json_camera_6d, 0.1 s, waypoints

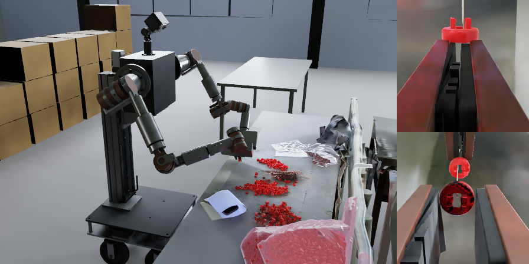R 192 117 1833, 17 42 89, 97 8 -22, 12. L 209 131 1914, -17 90 -40, -97 -8 22, 1. Base. Head 0 50. Camera 866, 0 -94 -34
{"right": {"position": [0.192, 0.117, 1.833], "rotation": [0.165, -0.905, 0.392, 0.972, 0.081, -0.222], "gripper": 0.012}, "left": {"position": [0.209, 0.131, 1.914], "rotation": [-0.165, -0.431, -0.887, -0.972, -0.084, 0.221], "gripper": 0.001}, "base": [0.000, 0.000, 0.000], "head": [0.000, 0.873]}

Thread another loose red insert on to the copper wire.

{"right": {"position": [0.192, 0.118, 1.836], "rotation": [0.165, -0.905, 0.392, 0.972, 0.081, -0.221], "gripper": 0.000}, "left": {"position": [0.209, 0.131, 1.914], "rotation": [-0.167, -0.431, -0.887, -0.972, -0.081, 0.222], "gripper": 0.000}, "base": [0.000, 0.000, 0.000], "head": [0.000, 0.868]}
